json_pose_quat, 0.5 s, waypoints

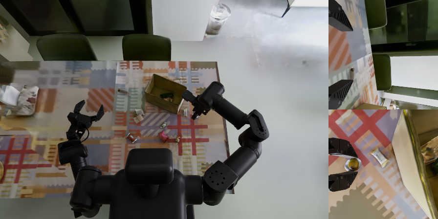R 423 -276 46, 3 0 -100, 75 -66 3, 35. L 483 349 151, 93 -25 -27, -26 -97 -2, 108. Camera 30 -44 1237, 34 -2 -94, -2 -100 1
{"right": {"position": [0.423, -0.276, 0.046], "rotation": [0.008, 0.912, 0.410, 0.013], "gripper": 0.035}, "left": {"position": [0.483, 0.349, 0.151], "rotation": [0.072, 0.790, -0.110, 0.599], "gripper": 0.108}}

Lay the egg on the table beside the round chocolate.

{"right": {"position": [0.264, -0.210, 0.046], "rotation": [0.002, 0.991, 0.133, 0.009], "gripper": 0.030}}
